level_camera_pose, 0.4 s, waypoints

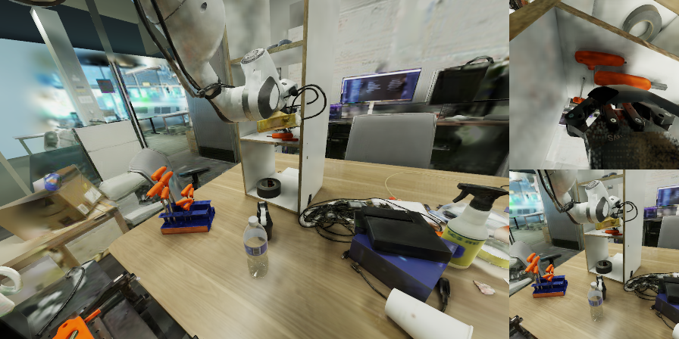R 132 155 706, 39 73 56, -90 19 38, 11. Camera 487, -3 41 91, 100 8 0
R533539426539573556410519538011

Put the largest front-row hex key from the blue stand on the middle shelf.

R532539426538573556409518538030
